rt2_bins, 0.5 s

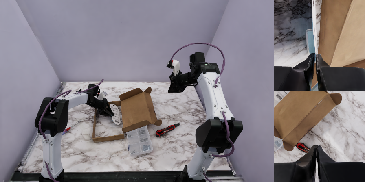R 395 -246 294, 42 60 -68, 80 -60 -2, 0. L 406 96 56, 12 -69 -71, 16 -69 70, 2. Camera -126 -44 816, 70 -3 -71, -2 -100 2

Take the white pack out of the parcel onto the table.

0 128 128 128 128 128 128 255 122 140 175 124 129 128 255
